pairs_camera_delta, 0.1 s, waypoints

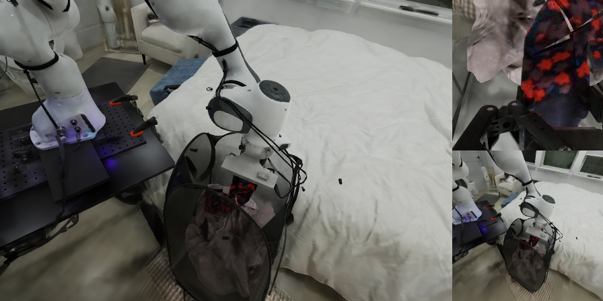R 60 104 702, -11 67 73, -91 -36 19, 68. Camera 722, 8 -67 -73

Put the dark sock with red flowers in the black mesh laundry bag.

position x=+9 y=+41 z=+43 rotation rx=-0.2 ry=+0.2 rz=-2.1 grip=-40
